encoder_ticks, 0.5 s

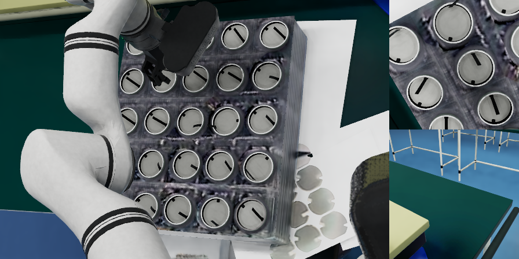R joints 12 116 -44 -115 -132 -92 147, 430 -317 200, 79 23 -58, 28 -96 1, 62. L joints -66 -85 104 43 130 92 -58, 485 307 129, 15 15 -98, -68 73 1, 57. Camera -5 1 936, 39 32 -87, -20 -89 -42
2188,3365,1548,739,551,999,3724,62,1297,1079,3232,2537,3527,3090,1387,57

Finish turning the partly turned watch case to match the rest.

2188,3365,1548,739,551,999,3724,62,1316,1097,3223,2440,3507,3032,1502,58
